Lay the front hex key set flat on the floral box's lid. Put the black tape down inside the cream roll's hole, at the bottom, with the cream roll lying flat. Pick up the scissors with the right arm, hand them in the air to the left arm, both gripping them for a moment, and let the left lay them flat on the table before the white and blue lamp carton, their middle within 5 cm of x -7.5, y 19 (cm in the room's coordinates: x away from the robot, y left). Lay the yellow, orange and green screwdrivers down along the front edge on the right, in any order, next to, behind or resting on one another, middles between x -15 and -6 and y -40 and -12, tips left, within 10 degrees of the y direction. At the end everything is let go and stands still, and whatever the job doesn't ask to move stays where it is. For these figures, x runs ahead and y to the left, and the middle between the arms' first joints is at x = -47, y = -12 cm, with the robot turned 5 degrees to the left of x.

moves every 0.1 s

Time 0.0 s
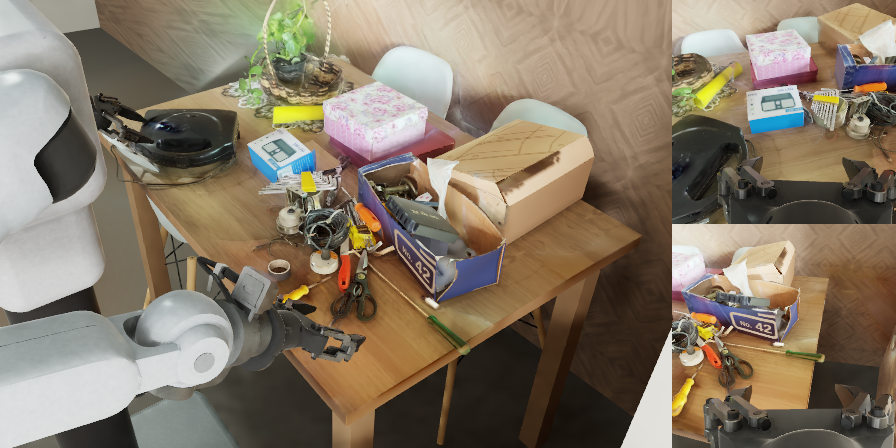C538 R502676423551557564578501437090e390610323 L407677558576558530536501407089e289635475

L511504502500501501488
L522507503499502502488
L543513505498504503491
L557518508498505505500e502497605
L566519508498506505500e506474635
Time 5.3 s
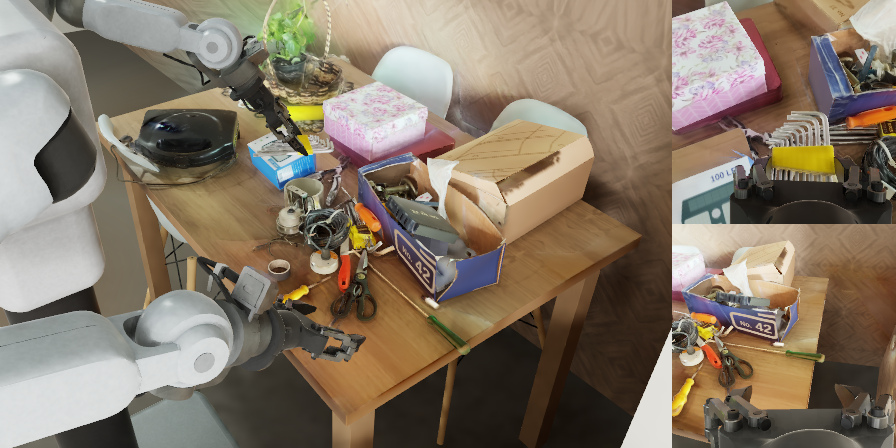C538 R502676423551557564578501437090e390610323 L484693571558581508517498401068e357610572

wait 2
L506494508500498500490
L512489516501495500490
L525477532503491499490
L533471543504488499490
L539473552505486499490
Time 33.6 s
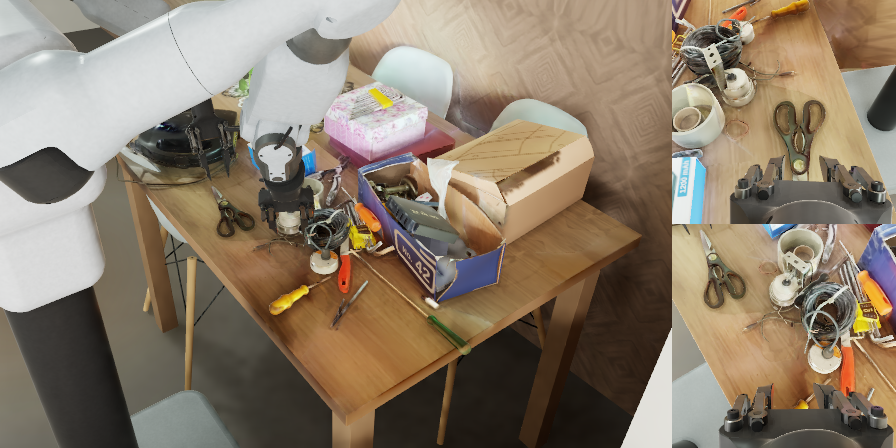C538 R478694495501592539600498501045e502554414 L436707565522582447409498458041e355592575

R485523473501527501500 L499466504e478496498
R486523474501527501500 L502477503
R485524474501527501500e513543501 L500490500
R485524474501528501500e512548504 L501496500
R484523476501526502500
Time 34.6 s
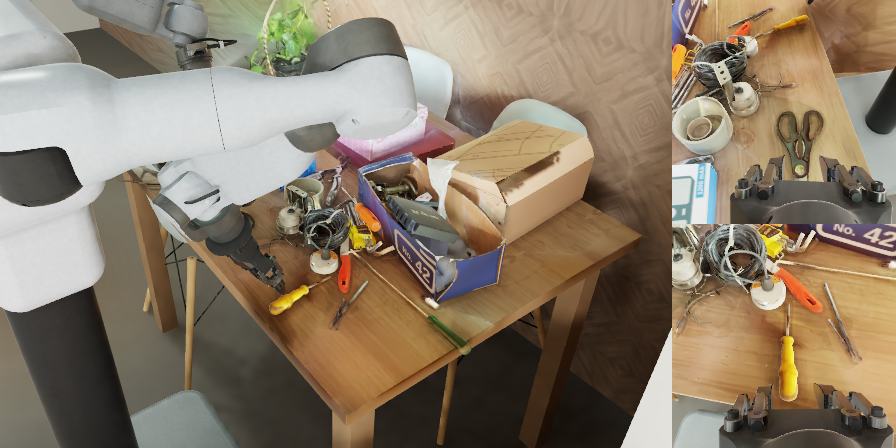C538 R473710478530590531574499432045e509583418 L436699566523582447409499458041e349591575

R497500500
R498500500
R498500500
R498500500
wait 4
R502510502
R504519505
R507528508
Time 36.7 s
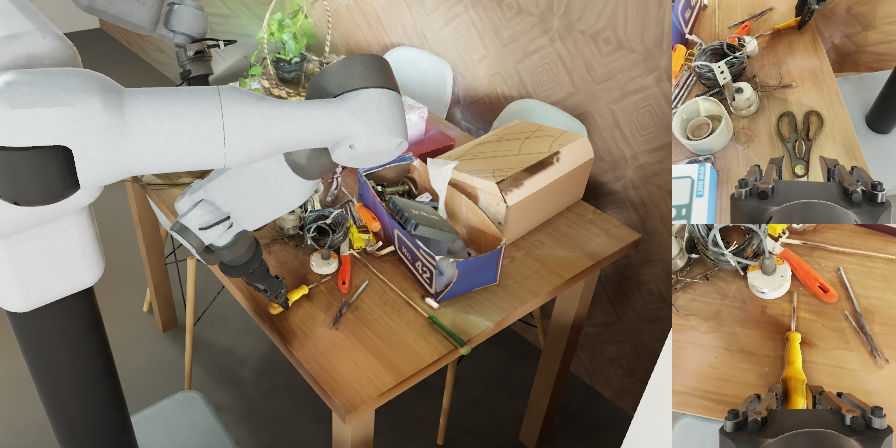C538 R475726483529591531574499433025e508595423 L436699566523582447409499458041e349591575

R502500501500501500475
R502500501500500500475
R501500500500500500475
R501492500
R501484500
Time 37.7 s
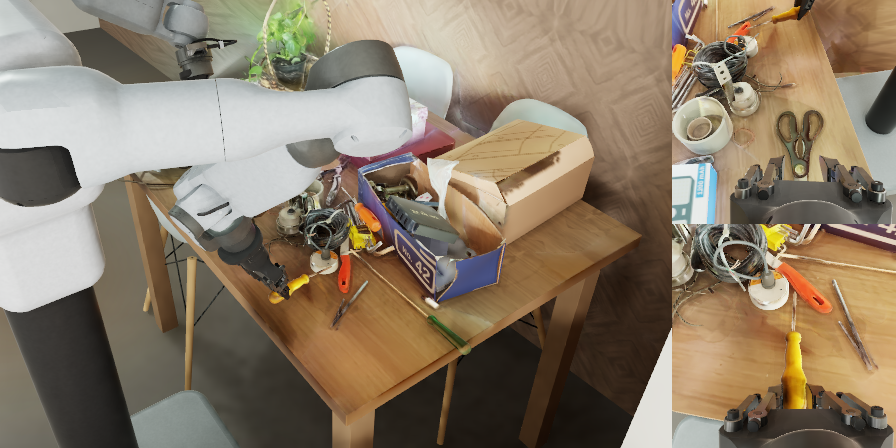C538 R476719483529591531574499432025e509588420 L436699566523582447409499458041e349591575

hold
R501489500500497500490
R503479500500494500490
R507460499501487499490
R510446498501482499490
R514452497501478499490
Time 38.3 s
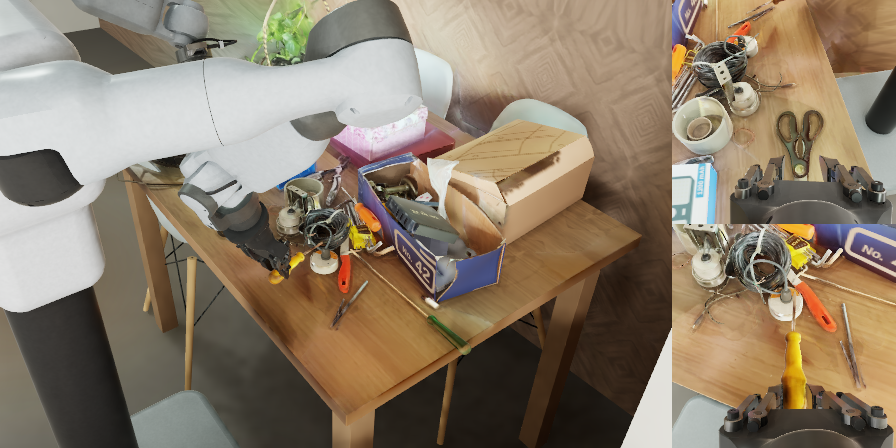C538 R476704482521591536587500451025e509574410 L436699566523582447409499458041e349591575

R517465498501476499490e493459448
R518481495500475499490e493473455
R517488496501475499490
R518496495501475499490
R517500495500475499490
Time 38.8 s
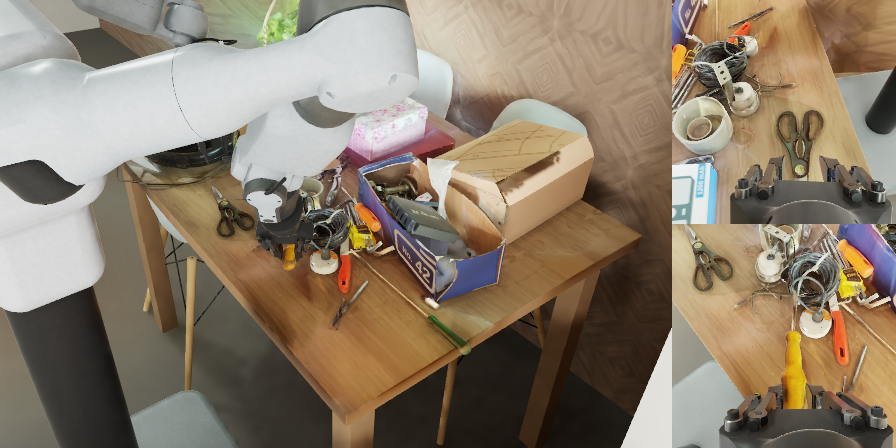C538 R480697481500590543600500500025e506561393 L436699566523582447409499458041e349591575

R517506494500475499490
R516509496500475499490
R517530495499476499490
R517549495499477499490e511528525
R511555491498483500490e512536524
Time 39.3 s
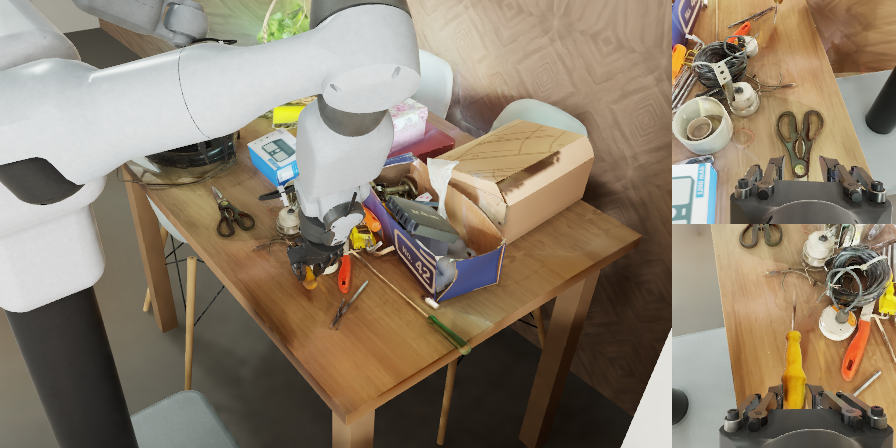C538 R488709479483590539591499542025e507564397 L436699566523582447409499458041e349591575

R505549494499489500490
R500537498500494500490
R498529498
R498519500
R498514501
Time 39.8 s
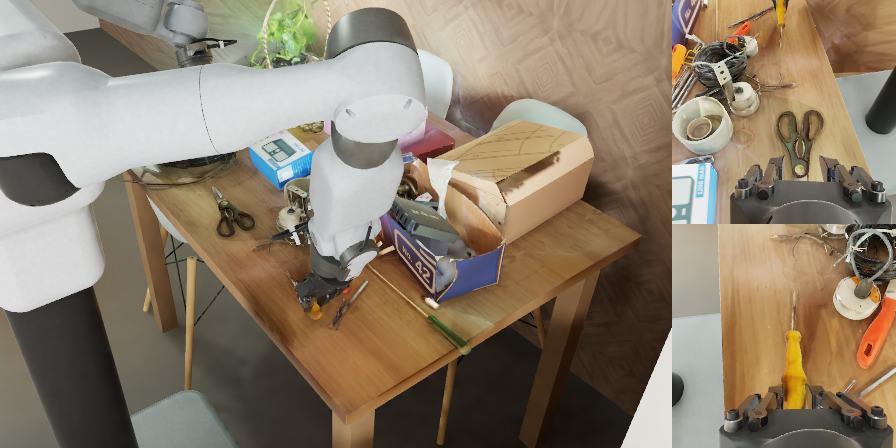C538 R489724478480590538587499549025e510575404 L436699566523582447409499458041e349591575

R498507501
R498503501
R499501502500500500514
R499501501500500500512
R499500501500499500510
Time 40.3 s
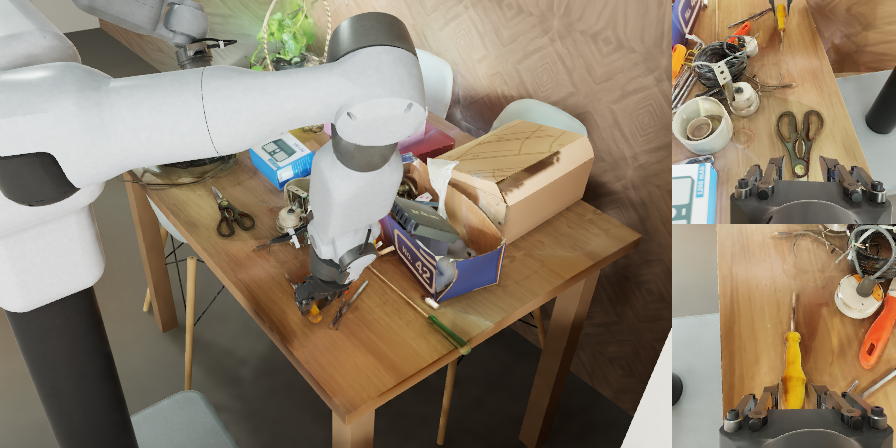C538 R488725478480590538587499549034e510576404 L436699566523582447409499458041e350591575

hold
hold
hold
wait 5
R502489498 L509501501501500500479
R503477496 L518502501502499499479
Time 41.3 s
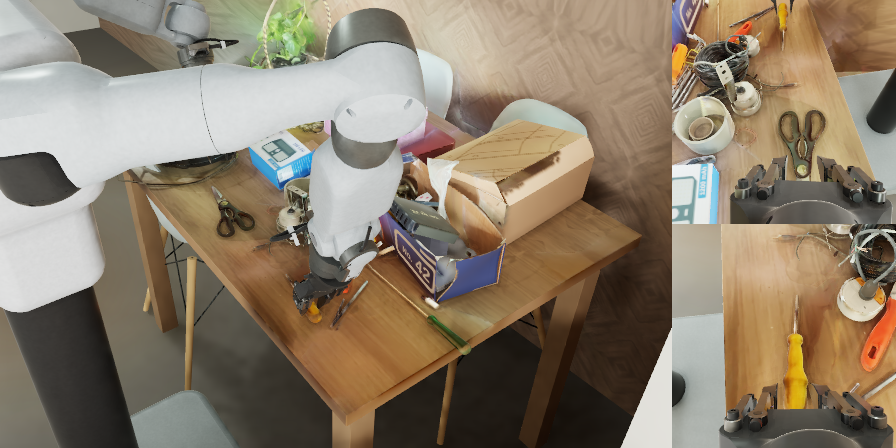C538 R488723478479590537587499550035e509574403 L438700566524582448409500458029e352591575

R521464493502501501500 L538504501505499497485
R537458489505502503500 L551507502507500497500
R557456487508503503500 L560507501507501497500
R565457486508503503500 L561507503507500497500e541515498
R565462486508504502500 L561508504508499496500e539518496
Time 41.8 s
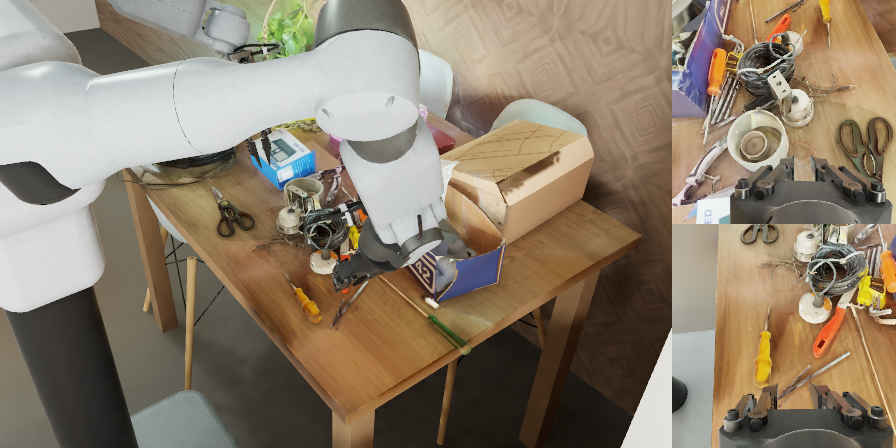C538 R504705473473585544587502550035e506565388 L462703567527586457409508459020e368594575

R559465488507504502500e493503464 L562507502508498495500
R542476490505503502500e495506474 L561507503508499496500
R531482496505502500500 L561508504507499497500
R514491498 L554507505506499497500
R507496500 L546506505506499497500e534516486
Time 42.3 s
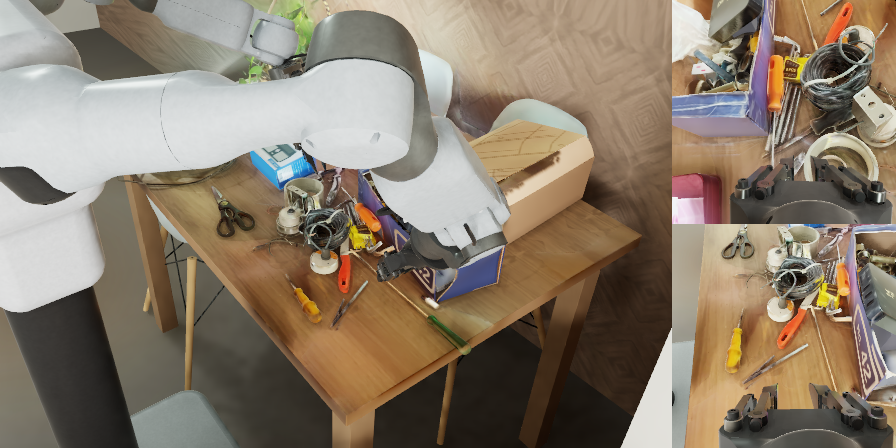C538 R522695469472581552588500548035e504566378 L494707568534589470411521460020e391600569

R501498501 L531505506505499498500e522514489
R501498501 L521503501
R501498501 L510501503
R501498501 L504500501
hold
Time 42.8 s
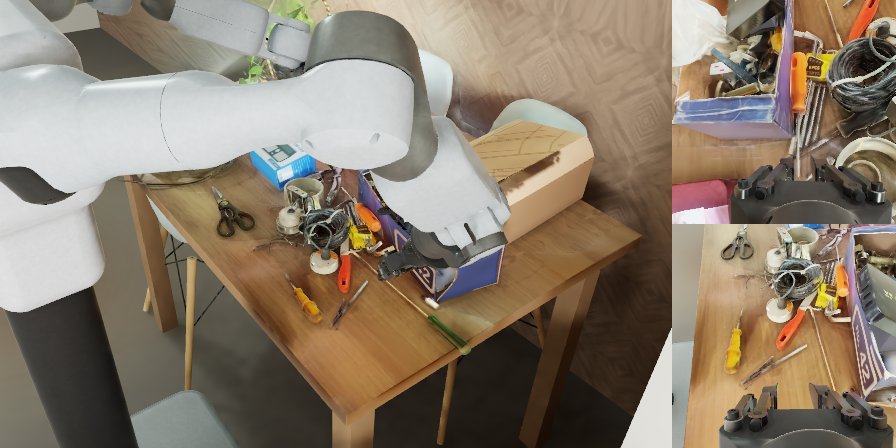C538 R522694469472581552588499547035e504566378 L502708569535590473411523460020e398603566

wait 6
L504509497
L509518494501500500500
L513526490
L514530490
L510525494
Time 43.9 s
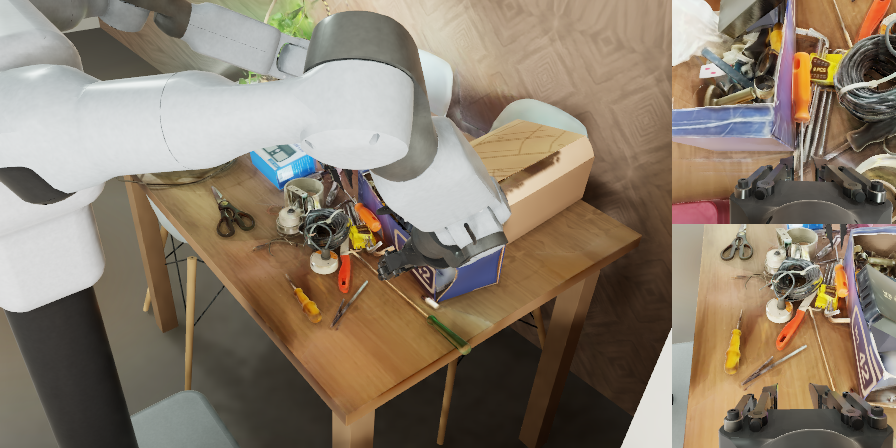C538 R522694469472581552588499547035e504566378 L507717564536589473411523460020e404609561

L506518498
L504512502
L504512500
L502507500
L500503501
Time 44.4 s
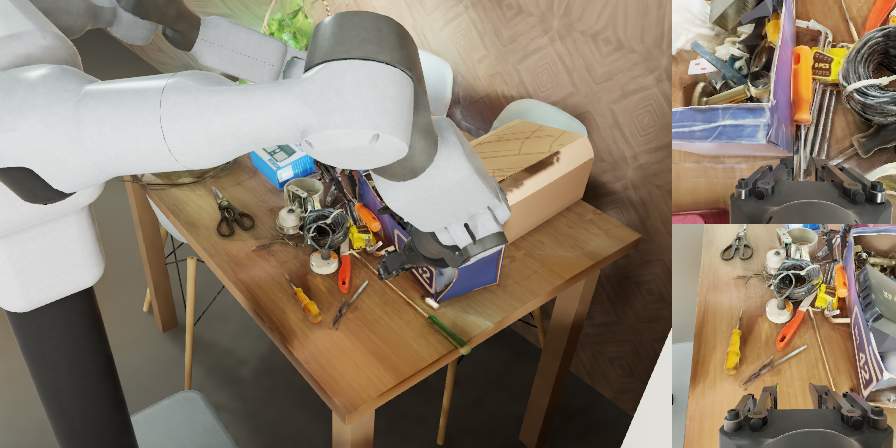C538 R522694469472581552588499547035e504566378 L509723563535590473411523460020e409613557

L500500502501501500479
L499500502501501500479
L499500502501500500488
L500500501
hold
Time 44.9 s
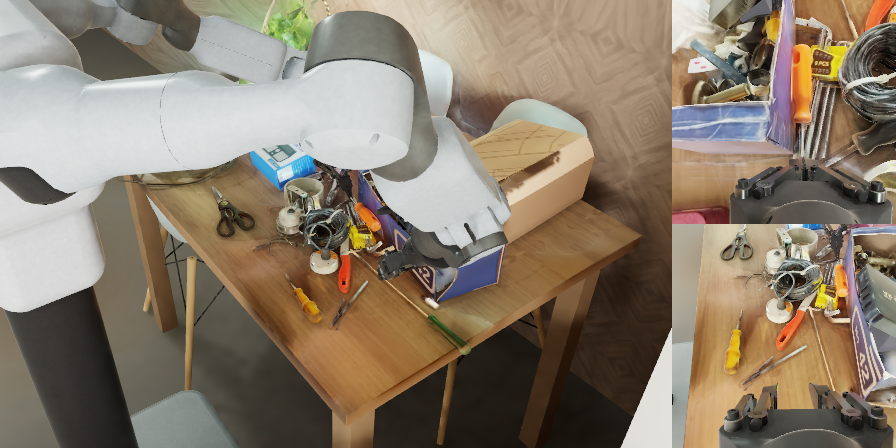C538 R522694469472581552588499547035e504566378 L509723563535590474411523460002e408613558

hold
L495497501
L489493501
L485485499
L486478495
L487466490e471484519
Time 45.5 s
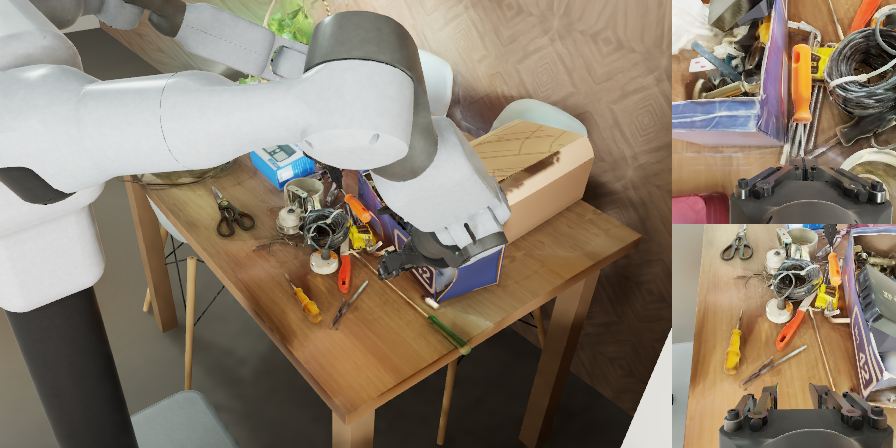C538 R522694469472581552588499547035e504566378 L504718564535590475412523460002e401608563

L486457486e468482519
L490451483
L493453483
L495466487
L497477491
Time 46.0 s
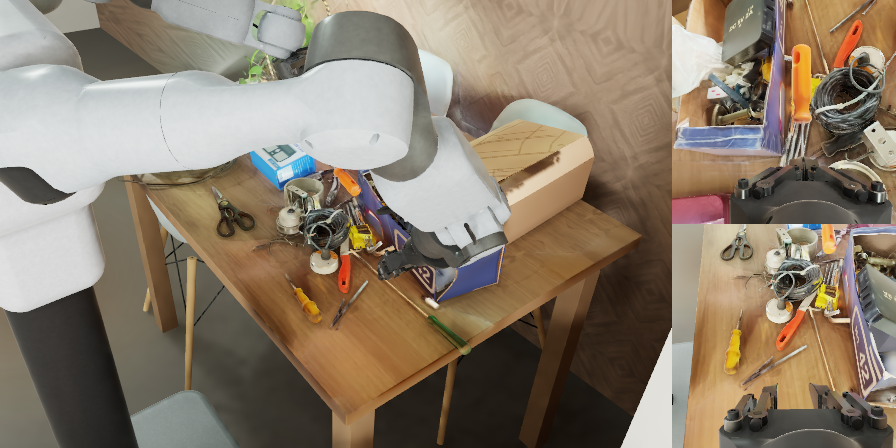C538 R522694469472581552588499547035e504566378 L497698560535590475411524460002e389599570

L498490494
L500495497
L501498497
L501498498
L501498498
L501498498
hold
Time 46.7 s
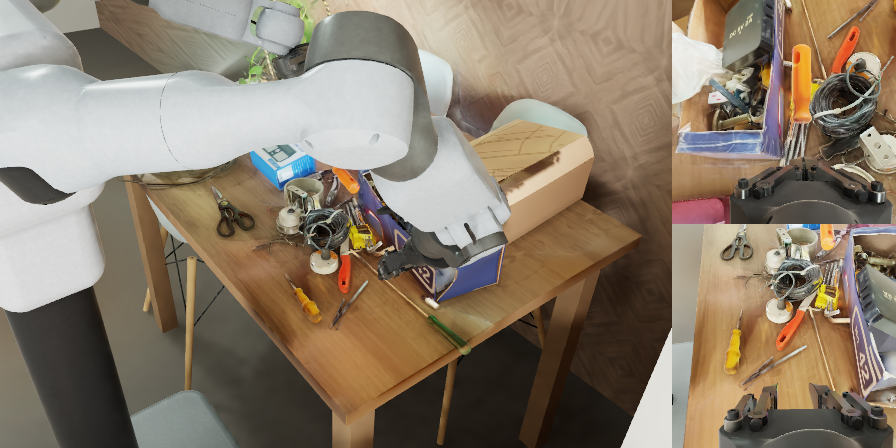C538 R522694469472581552588499547035e504566378 L497696559535590474411524460002e388598571

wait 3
L496500490
L491501480500499502498
L483501459499499504498
L477502444498498505498
L473503434498499505498
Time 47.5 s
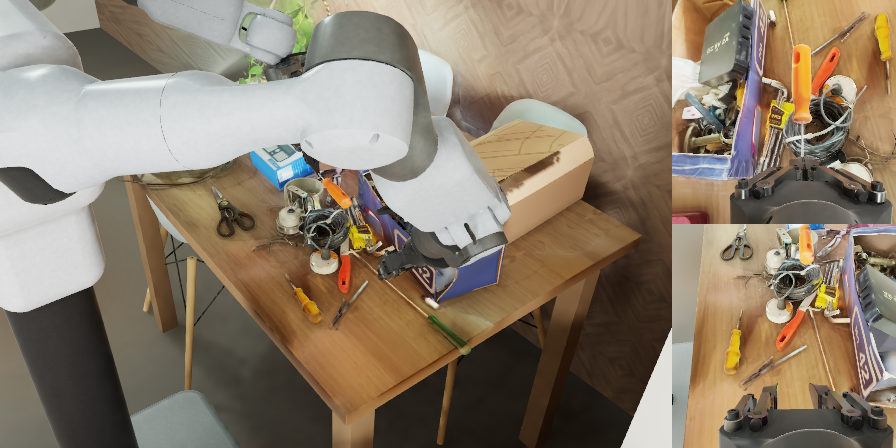C538 R522694469472581552588499547035e504566378 L490696543531592475412518456002e385598572

L472503433499499505498e493511501
L471503433498499505498e496514499
L472503432497499505498
L473511435498499505498
L474520437499499505498
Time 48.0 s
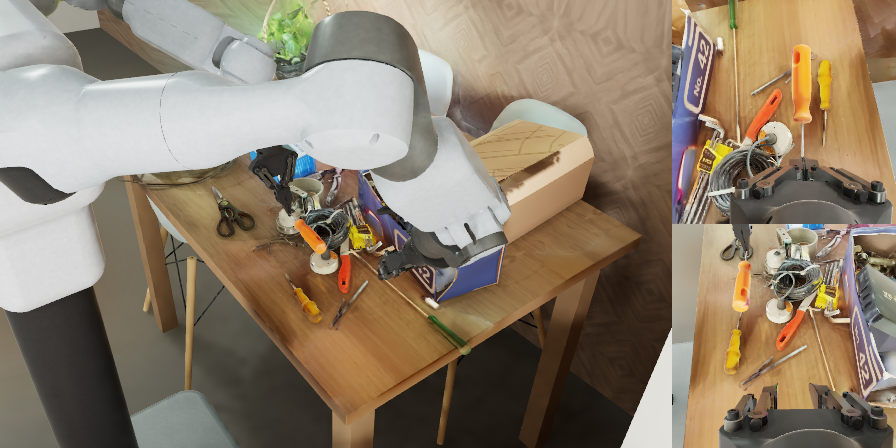C538 R522694469472581552588499547035e504566378 L477699511524593474413509451002e386603571

L475534444498499505498
L477544456500500504498
L480547467500499504498e528510487
L483544472500499504498e524514487
L492535488
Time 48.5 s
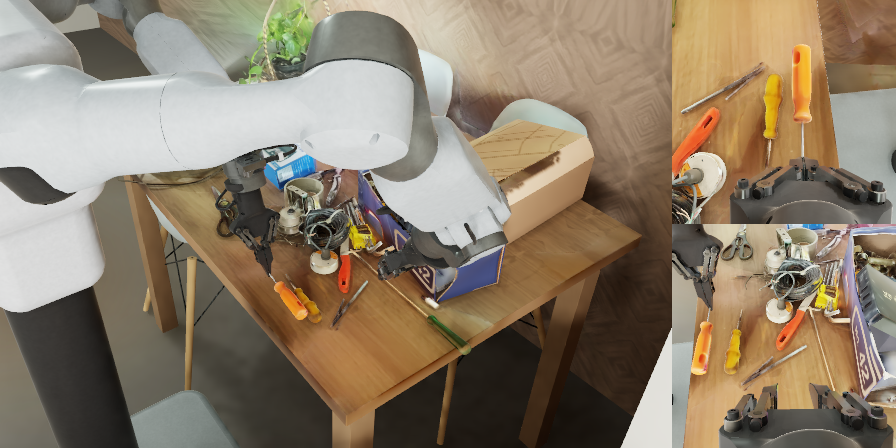C538 R522694469472581552588499547035e504566378 L469718491519594473414503449002e399604565

L495531496
L499522501
L499517501e515493494
L501509501e513489496
L501504505
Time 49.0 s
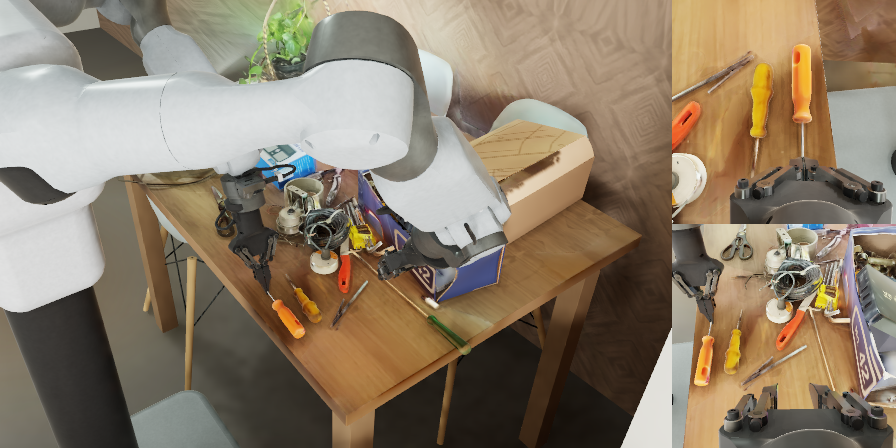C538 R522694469472581552588499547035e504566378 L468726490519594473414502449002e404606563

L500502503501500500515
L500502502501500500515
L500501502500500500512
hold
hold
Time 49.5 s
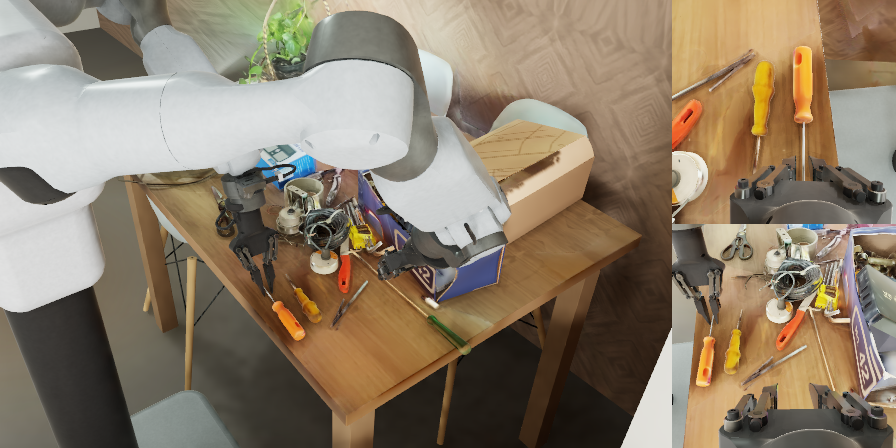C538 R522694469472581552588499547035e505566378 L468727490519594473414503449016e403605563

hold
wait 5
R510506496498499499500 L499489501
R521511493496498499500 L498477503
R542522487494496496500 L493462515e489462511
R555530483492495495500 L488455527e480450515
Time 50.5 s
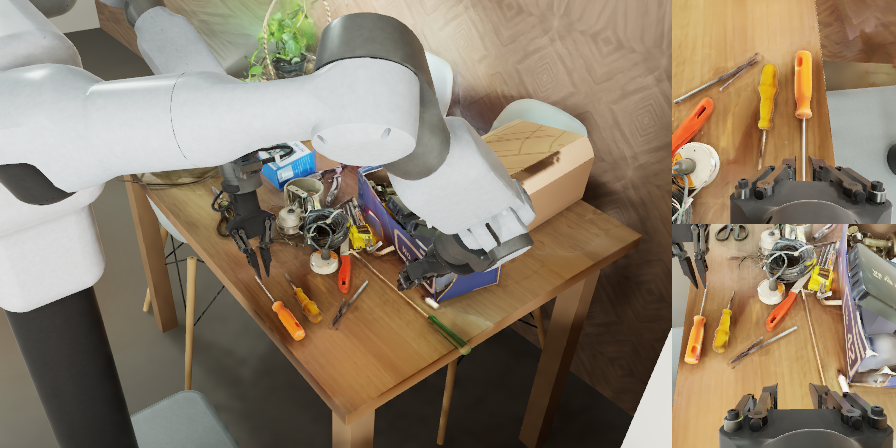C538 R533699465473584547586500551035e507570384 L466716496519594473414502448016e399596566

R557533481491495494500 L484453542
R553531484492495495500 L480454545
R537523489494496496500 L482458544
R525516493496497497500 L484461540
R510508498498498499500 L488472528e475469502
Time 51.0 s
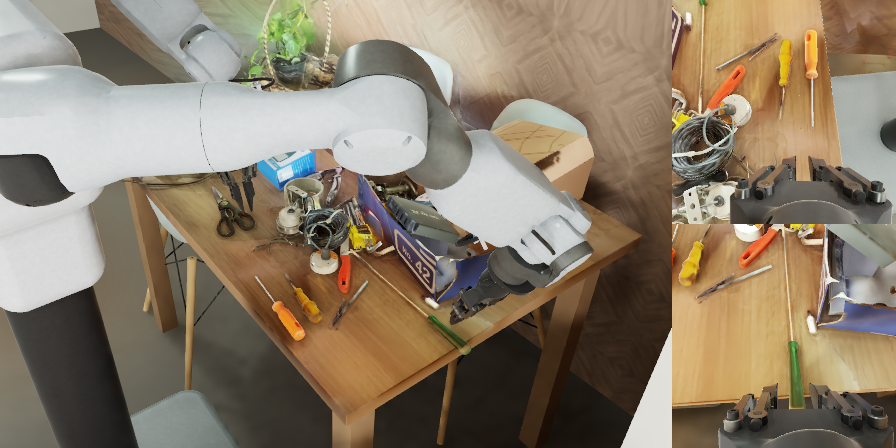C538 R553710458476590536583500556035e510580397 L458695517519594473414502448016e380576573

R504504500 L493482518e487475499
R499501502 L495493507
R500501501 L498498501
L498500498
L499500498
L499499498
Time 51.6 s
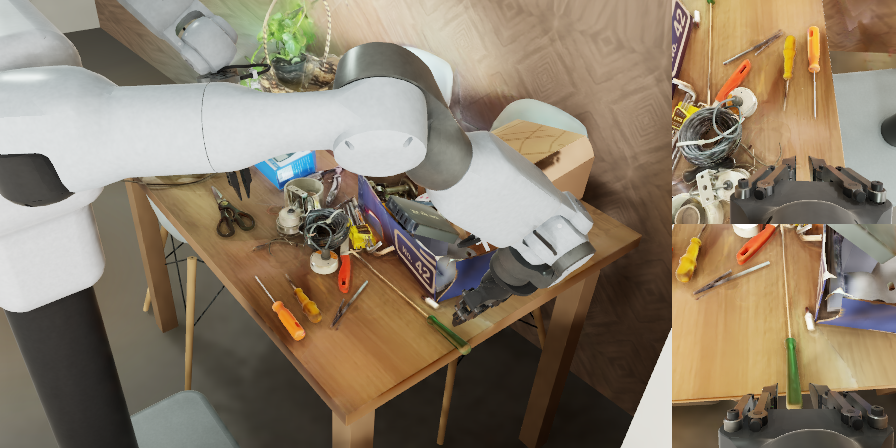C538 R553710458476590536583500556035e510581398 L456692521519594473414503449016e377571572

hold
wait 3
R498509504
R496518508500498500500
R493528511
R493532512500497500500
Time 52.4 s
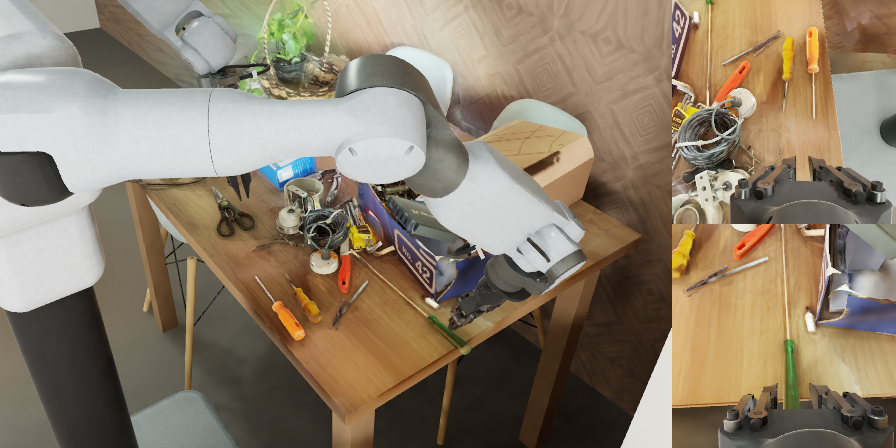C538 R552716461476590536582499557035e511585401 L456692520519594473414502449016e377571572

R493526509
R494519506
R497513505
R497512505
R498507503
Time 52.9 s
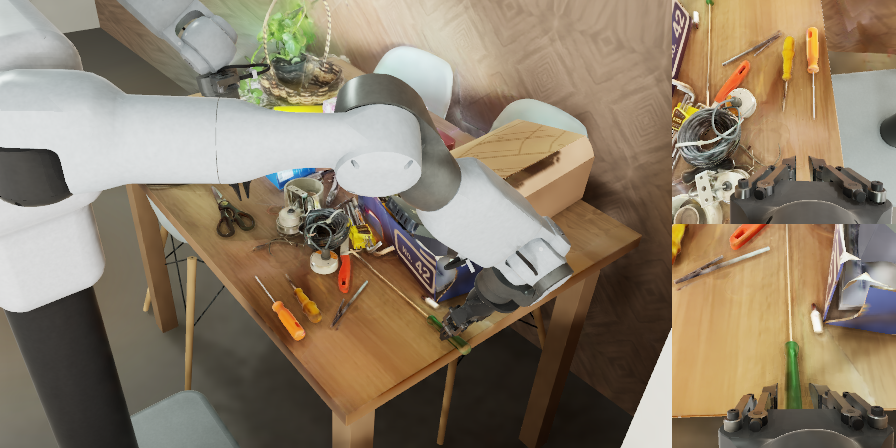C538 R550726464475590535581500559035e511593406 L456692520519594473414502449016e377571572

R499503501
R501500500500500500464
R500500500500500500464
R500500500500500500475
R500500500500500500483
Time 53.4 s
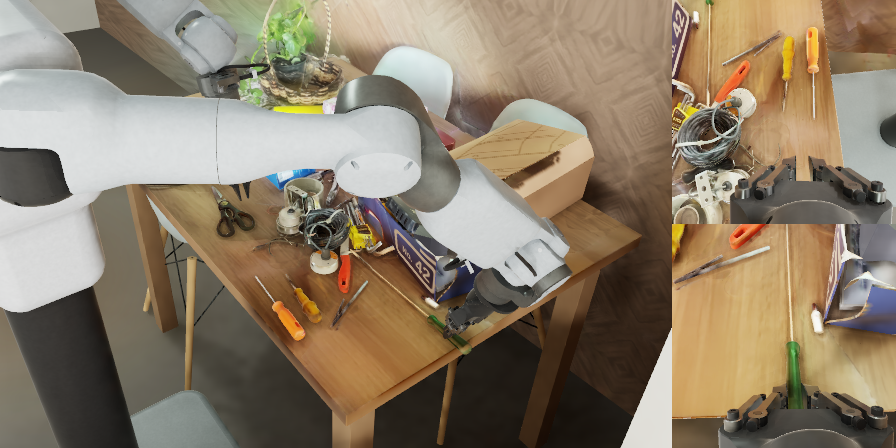C538 R550726465475590535581500559017e511593406 L456692520519594473414502449016e377571572

R500500500500500500483
R500500500500500500483
R505499493
R510498487
R514494479
R513489476
R505477479
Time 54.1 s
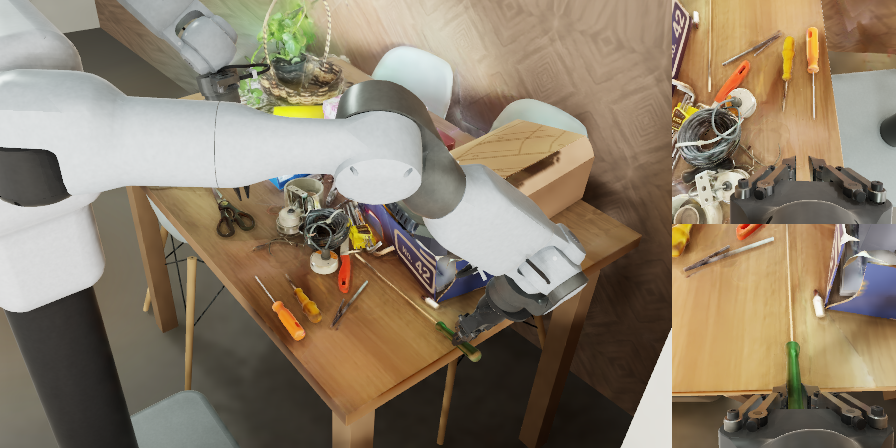C538 R553724459474590535580500560017e511593404 L456692520519594473414502449016e377571572

R497466483
R495469490
R497477493
R499489495
R501496497
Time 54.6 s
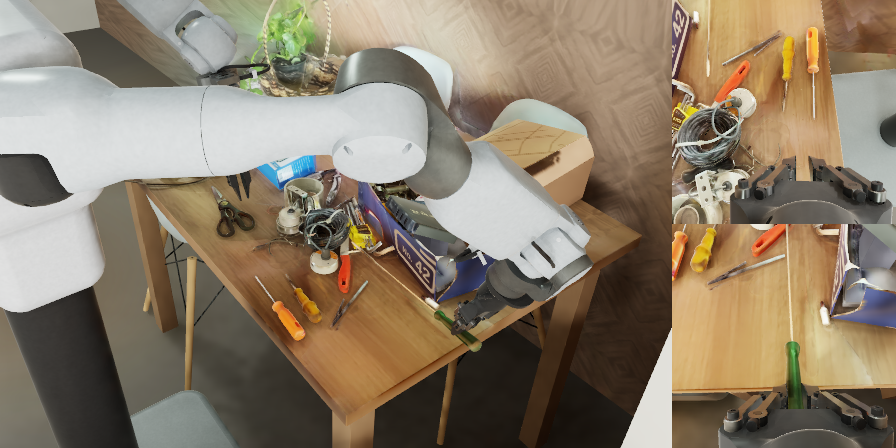C538 R551713454474590535580500560017e510581396 L456692520519594473414502449016e377571572

R501499498
R501500498e500500494
R501499498e500501494
hold
hold
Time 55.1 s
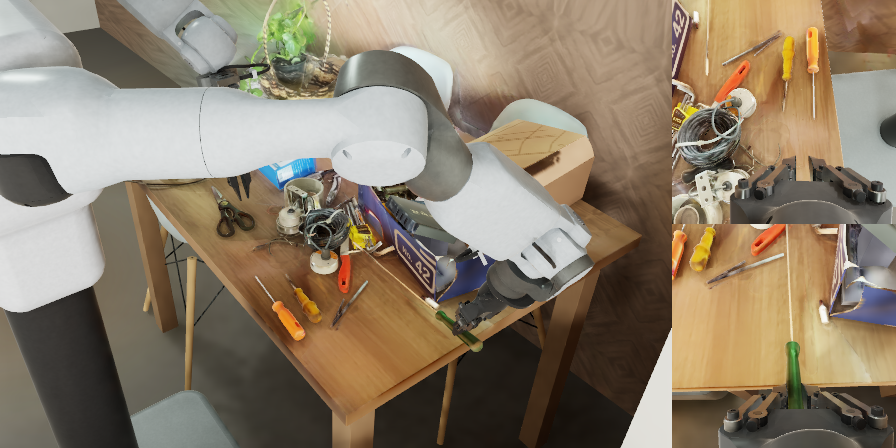C538 R551713454475590535581500559017e510581395 L456692520519594473414502449016e377571572

hold
hold
hold
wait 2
R491501495
R482501489500501499490
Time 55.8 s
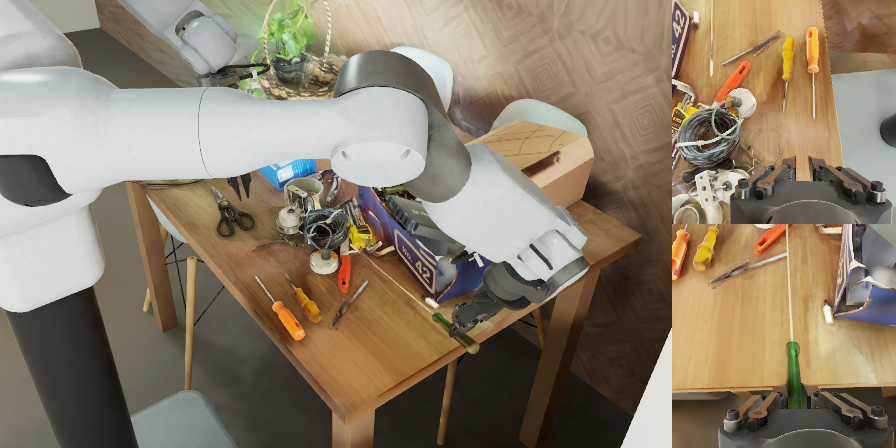C538 R550713453475590535580500559017e510581394 L456692520519594473414502449016e377571572

R464500478500503500490
R451498470500504500490
R441499467500505501490
R439498470501505501490
R437501486501504501490e482494453
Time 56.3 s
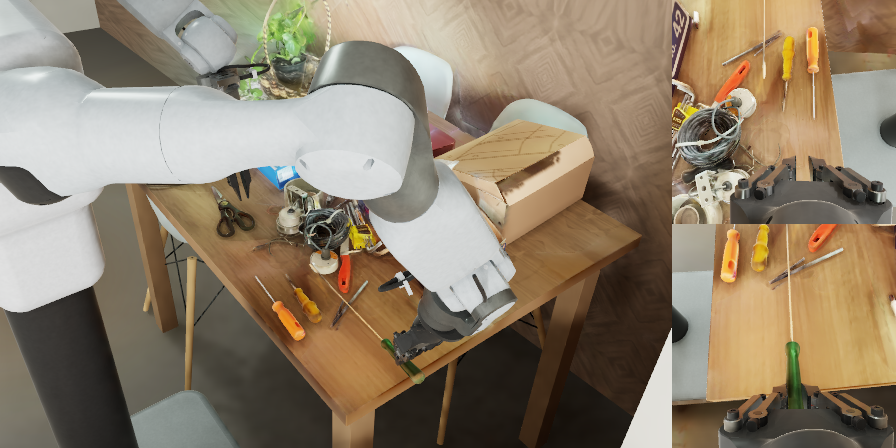C538 R523715438478591534585500553017e504571373 L456692520519594473414502449016e377571572

R435504500501504501490e485501463
R444507516502503501490
R453512520
R473519513
R486523505
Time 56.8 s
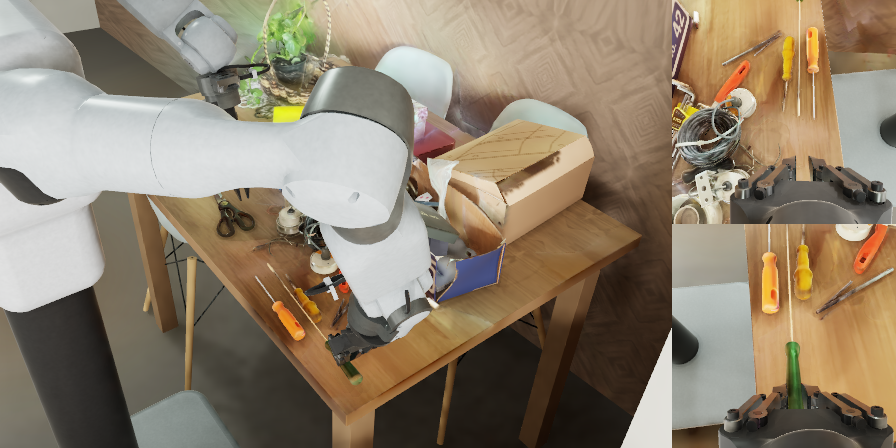C538 R502721443479591537587500550017e503574368 L456692520519594473414502449016e377571572

R498520501
R499515500
R500507501
R500502501
R501501500500500500514
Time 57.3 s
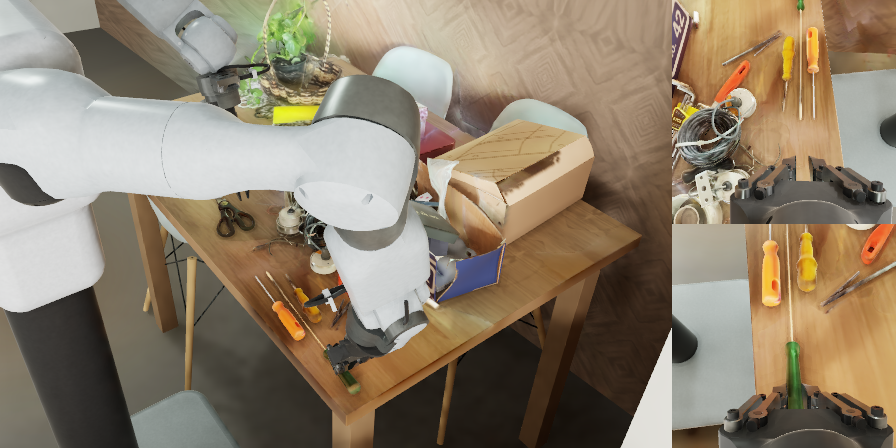C538 R502726443479591536586500550018e505577371 L456692520519594473414502449016e377571572

R501501500500500500513
R501501500500500500511
hold
hold
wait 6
R501490499
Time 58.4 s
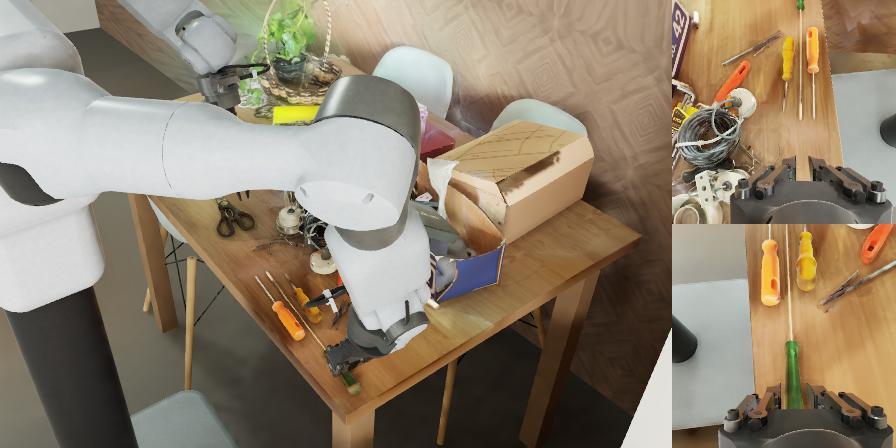C538 R502726443479591536586500550028e505577372 L456692520519594473414502449016e377571572

R501480497
R508463498
R513452499
R519448503
R519450504e480485471
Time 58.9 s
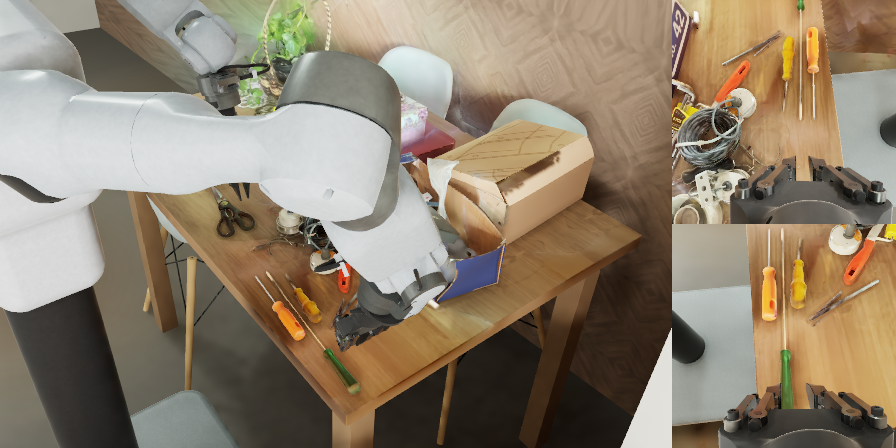C538 R506707442478591535586501551028e498568362 L456692520519594473414502449016e377571572

R515463504e485492478
R511474505
R505487502
R502495500
hold
